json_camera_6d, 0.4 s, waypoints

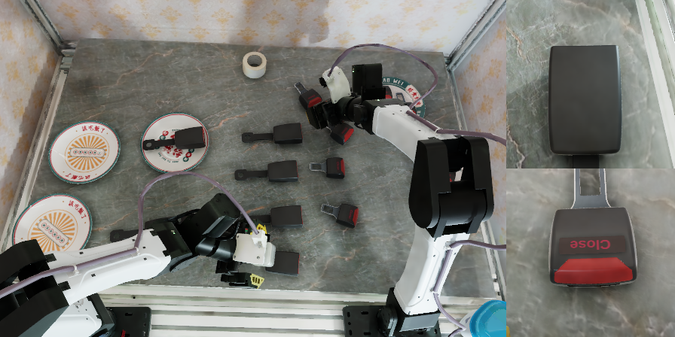R 188 -161 935, -35 -20 91, 86 -45 23, 75. L 16 189 762, 73 35 58, -12 91 -40, 81. Camera 839, 2 -40 -92
{"right": {"position": [0.188, -0.161, 0.935], "rotation": [-0.364, -0.870, -0.334, 0.862, -0.450, 0.232], "gripper": 0.075}, "left": {"position": [0.016, 0.189, 0.762], "rotation": [0.671, -0.219, -0.708, -0.122, 0.910, -0.397], "gripper": 0.081}}

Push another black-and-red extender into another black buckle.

{"right": {"position": [0.181, -0.178, 0.925], "rotation": [-0.346, -0.840, -0.418, 0.858, -0.464, 0.222], "gripper": 0.074}, "left": {"position": [0.018, 0.188, 0.761], "rotation": [0.668, -0.217, -0.712, -0.122, 0.912, -0.392], "gripper": 0.082}}
